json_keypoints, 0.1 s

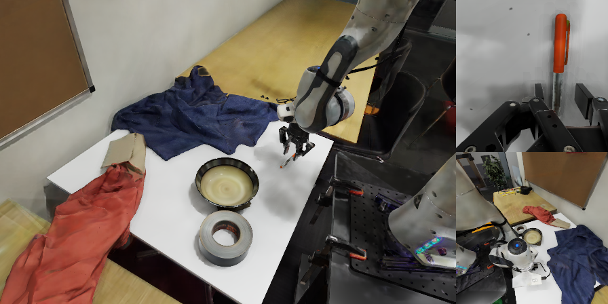R 342 -273 33, -1 0 -100, -89 45 1, 40. Camera 409 520 731, 15 -71 -69, -95 -29 9
{"arm": {"points": [343.2, -272.8, 153.0, 369.2, -286.5, 32.8, 315.5, -259.4, 33.2]}}

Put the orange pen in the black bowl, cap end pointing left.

{"arm": {"points": [341.0, -274.5, 153.0, 367.8, -288.2, 33.1, 313.9, -262.1, 33.0]}}
